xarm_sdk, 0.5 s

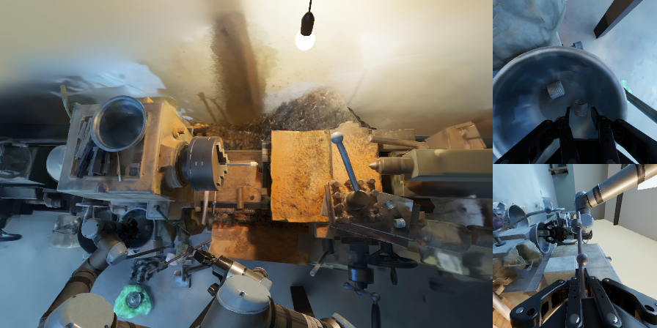R 418 173 123, 48 87 -4, 10 -1 100, 11. L 488 547 -106, -12 5 -99, -91 40 13, 42. Camera 506 -167 1050, 24 11 -97, -7 -99 -13
right.set_servo_cartesian([417.5, 173.0, 123.3, 92.0, -5.2, 150.8])
right.set_gripper_position(111)
left.set_servo_cartesian([487.7, 546.7, -105.6, 172.3, 0.1, -113.5])
left.set_gripper_position(412)

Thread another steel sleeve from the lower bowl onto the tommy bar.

right.set_servo_cartesian([417.6, 173.0, 123.0, 92.0, -5.2, 150.8])
right.set_gripper_position(0)
left.set_servo_cartesian([484.8, 546.9, -123.5, 171.9, 0.0, -113.5])
left.set_gripper_position(28)
